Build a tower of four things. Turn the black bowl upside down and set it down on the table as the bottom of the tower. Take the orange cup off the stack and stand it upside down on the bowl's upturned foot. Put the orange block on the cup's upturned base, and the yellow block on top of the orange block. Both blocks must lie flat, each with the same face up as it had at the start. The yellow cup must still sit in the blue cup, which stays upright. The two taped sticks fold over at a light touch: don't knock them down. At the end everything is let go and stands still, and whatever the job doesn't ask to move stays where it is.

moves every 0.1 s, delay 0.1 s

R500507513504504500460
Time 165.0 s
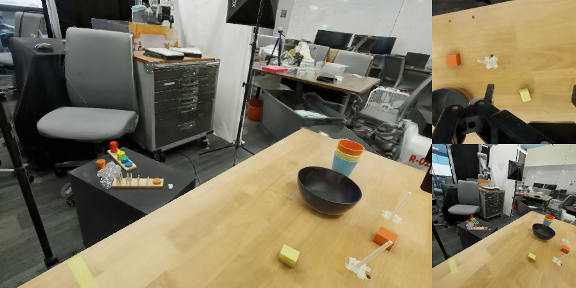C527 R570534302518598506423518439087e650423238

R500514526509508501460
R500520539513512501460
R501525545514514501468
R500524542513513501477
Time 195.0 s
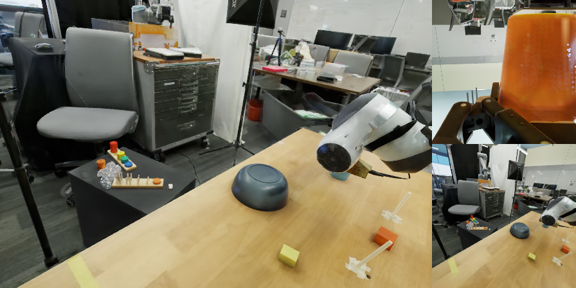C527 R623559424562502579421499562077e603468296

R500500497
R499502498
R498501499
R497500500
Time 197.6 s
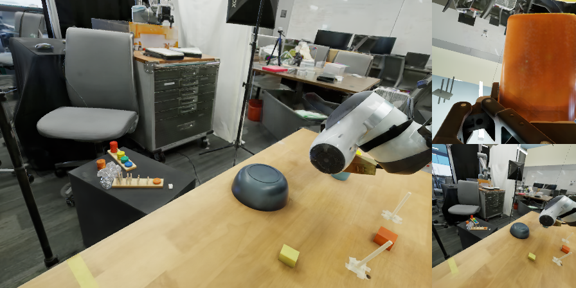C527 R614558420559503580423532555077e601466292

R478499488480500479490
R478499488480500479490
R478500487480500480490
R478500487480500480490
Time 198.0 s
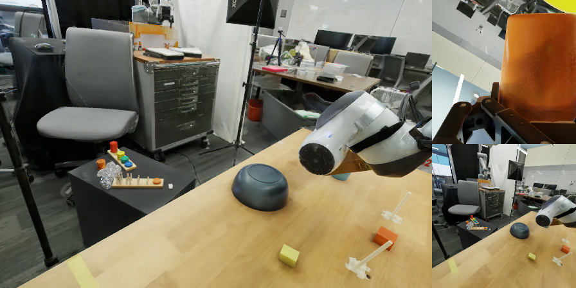C527 R607559417559505581433558546077e599467291

R478501487480499479490
R478501488480499479490
R478503488481499479490
R479504488481499479490
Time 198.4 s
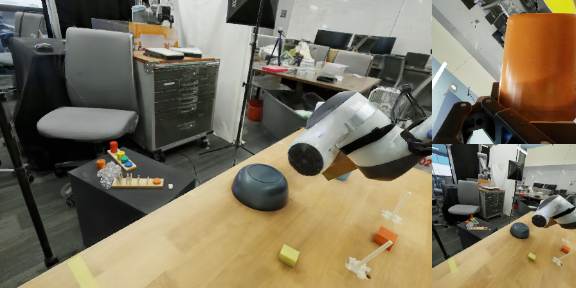C527 R600560414559507581447579532077e597467289

R479506489482499478490
R479507489482499478490
R478509490482498478490
R477510491482498478490
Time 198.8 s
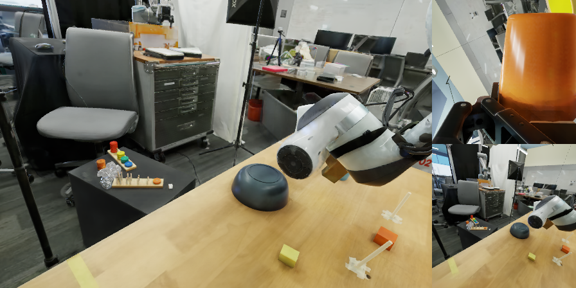C527 R594561411558508581466593516077e596467288

R478510491482498477490
R478510491483499477490
R478511491483499477490
R477511491483498478490
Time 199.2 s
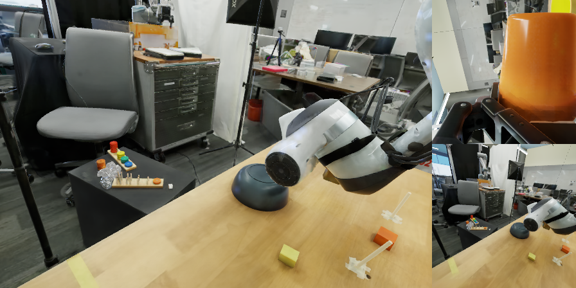C527 R587564408558508581489599498077e593470287

R477511492483498478490
R477510492483498478490
R477509492483499478490
R477509492483499478490
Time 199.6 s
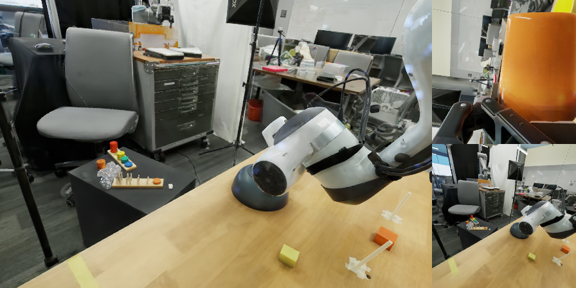C527 R580567405557508582512598482077e591473286

R477510492483499478490
R477510492483499478490
R477510492483498478490
R477510492483498478490
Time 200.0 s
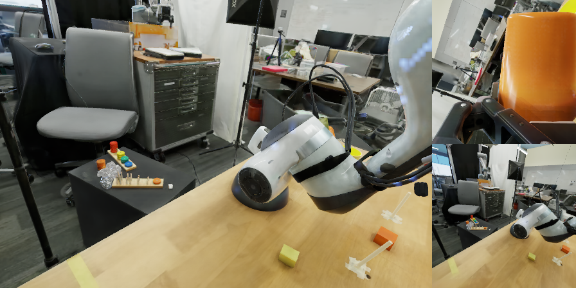C527 R574570403557509582535588467077e589477285

R477510492483499478490
R477510492483499478490
R476510492483499478490
R476510492483499478490
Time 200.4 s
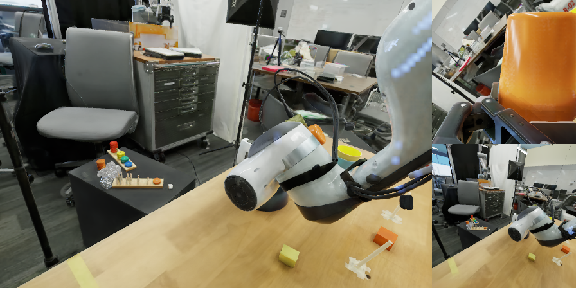C527 R567573400556509582555570454077e587480285

R476509492483499479490
R476509492483499479490
R476509492483498479490
R476509493483498478490
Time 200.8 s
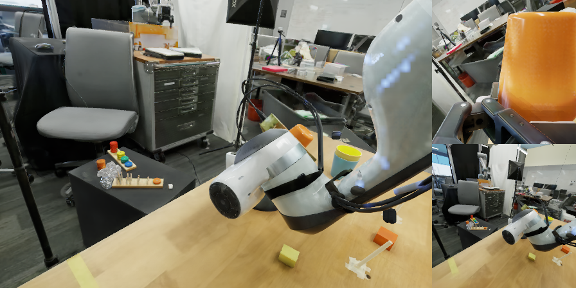C527 R560576397556510582570547446077e585484284

R476510493483499478490
R476510493483499479490
R477513493484499480490
R478514493485499481490
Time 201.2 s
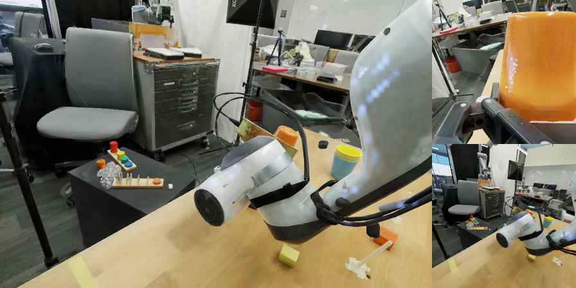C527 R554579394556511582580519443077e583489284

R485511496490500487490
R490513498494501492490
R494513501497502496490
R496513501
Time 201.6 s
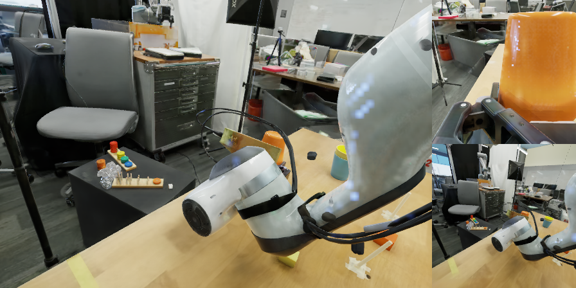C527 R550583393556511582583502444077e582495283

R497512501
R497511501
R497510501
R497509502499502500490
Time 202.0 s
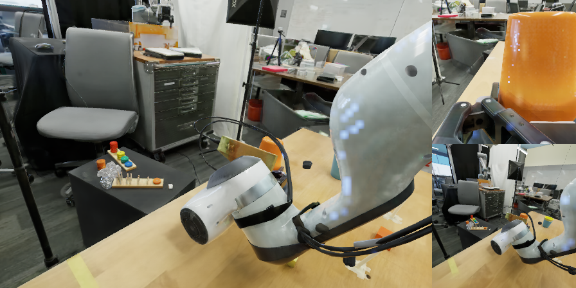C527 R549587392556510582583500443077e582499283

R497508502
R498506502
R498503502
R499501502
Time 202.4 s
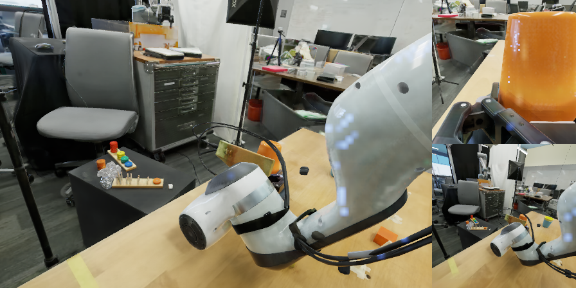C527 R549589392556509582583499444077e582502283

R499499502
hold
hold
hold
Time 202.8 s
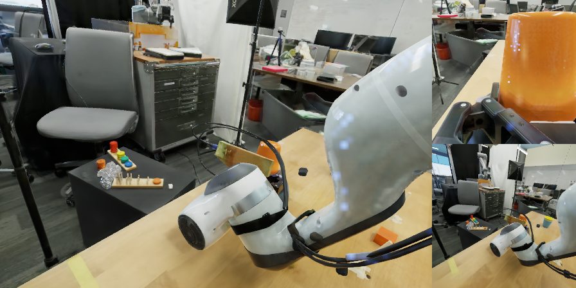C527 R549589393557509582582499443077e582503283

hold
hold
hold
hold
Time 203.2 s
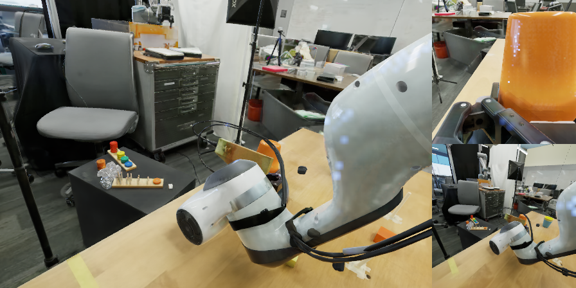C527 R549589393558511581581500442077e582503284

hold
hold
hold
hold
R500499500500499500514
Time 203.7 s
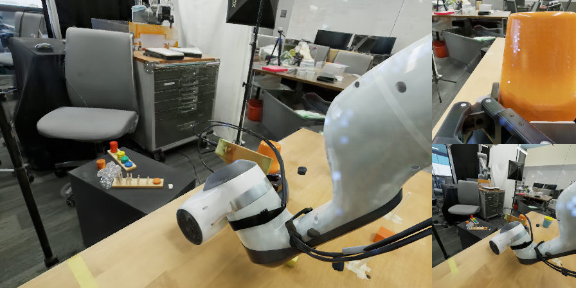C527 R549590393558511581581500442077e582503284

R500499501500499500510
R500499501500499500510
R500499501500499500506
hold
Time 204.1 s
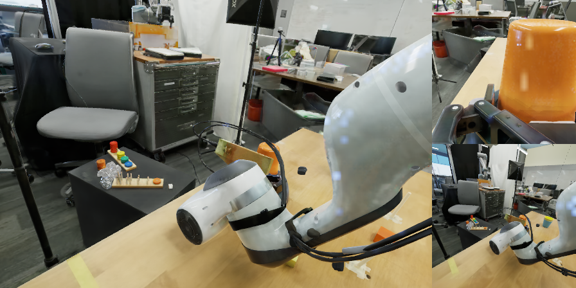C527 R549590393558511581581500442087e582503284

hold
R492490490
R485481479
R477472468
R474465459
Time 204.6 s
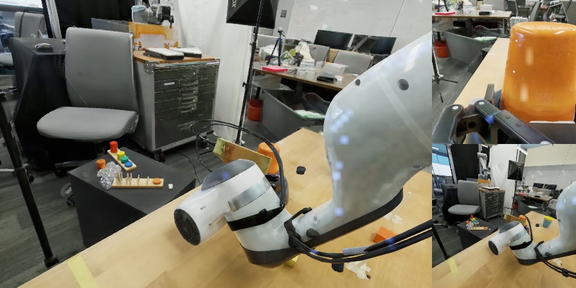C527 R547588391557511581582500442087e582502283

R475462454
R479463453
R499472457493502504500
R518482462488503508500
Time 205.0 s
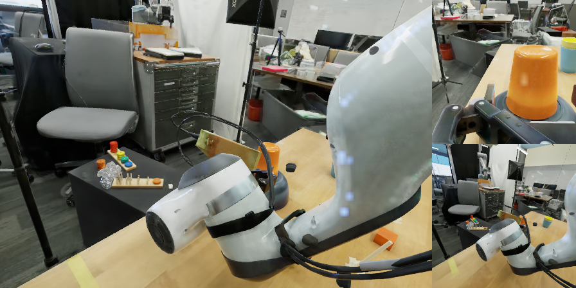C527 R537578380556511582582501443087e579495278

R539492470484504512500
R550500476481504516500
R546503482484503515500
R549505481483503517500
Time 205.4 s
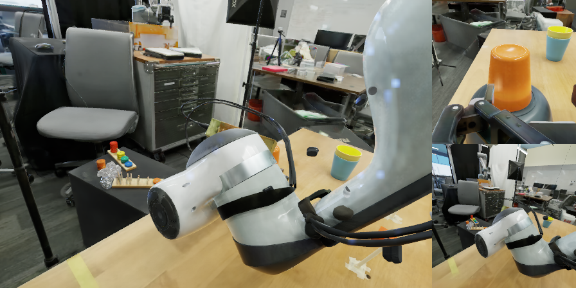C527 R543576373558525578580500440087e583480277

R550507477482503518500
R542507477485502516500
R544506475484502516500
R546506474483503517500
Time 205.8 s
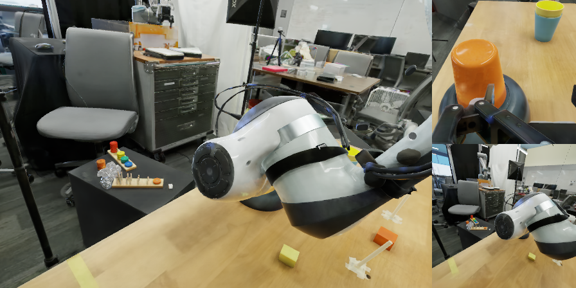C527 R554578371555544571579501438087e593465281

R539506475486503515500
R543505475485504516473
R544505474483504517473
R538505476485503515475
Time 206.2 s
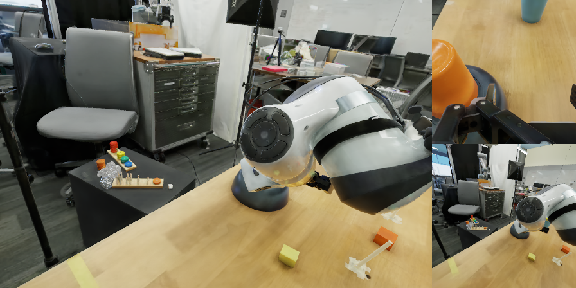C527 R565581367550560562577502436080e603454283

R541503476484503516484
R542504474483503517493
R535502476485502514500
R538502475484502514500
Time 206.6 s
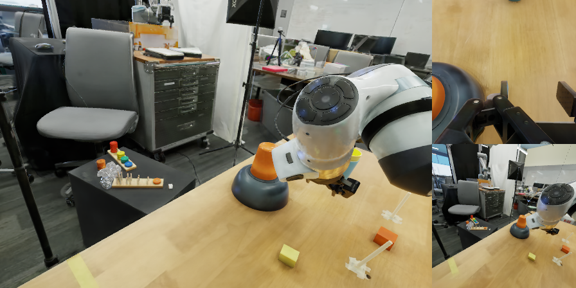C527 R577583364542575551575504433060e613446284

R539503474483503516500
R532502476485502514500
R536502477485502515500
R538502476484502516500
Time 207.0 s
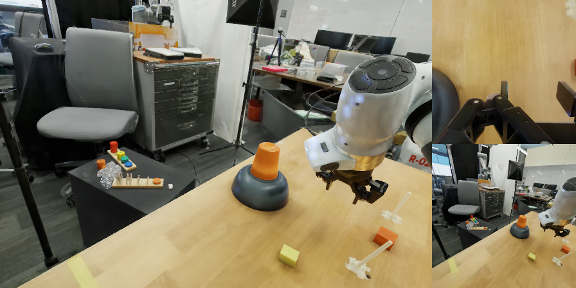C527 R588585360533587538572503431060e623441284

R531501478486502514500
R534501478486503515500
R535501477485503516500
R528500479487502514500
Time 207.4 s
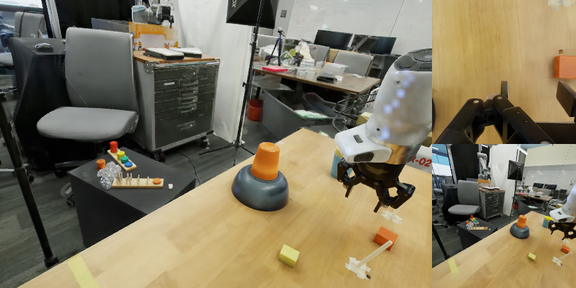C527 R598587356522595523570501429060e632438284

R532501481487502515500
R531502481487502515500
R529503483489502514500
R522509487493501511500
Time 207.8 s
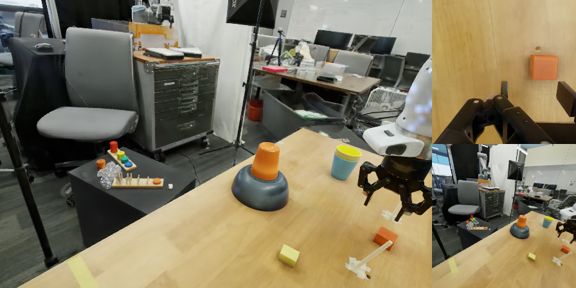C527 R608589351510599507568498427060e641436285

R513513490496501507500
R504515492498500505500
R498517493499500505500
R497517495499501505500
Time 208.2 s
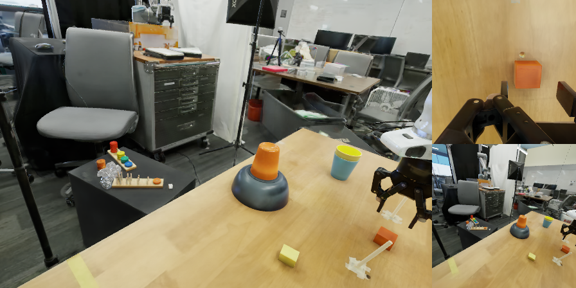C527 R614592349505600501568498427060e645437287

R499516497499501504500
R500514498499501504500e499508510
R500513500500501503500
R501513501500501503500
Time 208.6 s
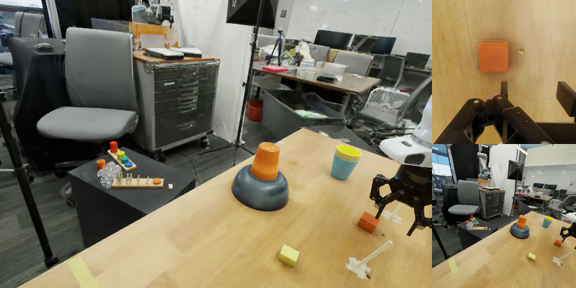C527 R614596348503600499568498427060e646439289

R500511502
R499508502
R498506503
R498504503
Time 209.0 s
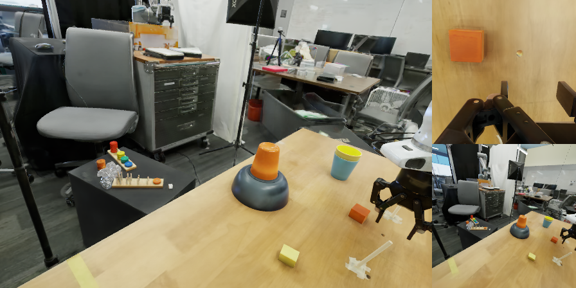C527 R615598347502600499568498427060e646440291

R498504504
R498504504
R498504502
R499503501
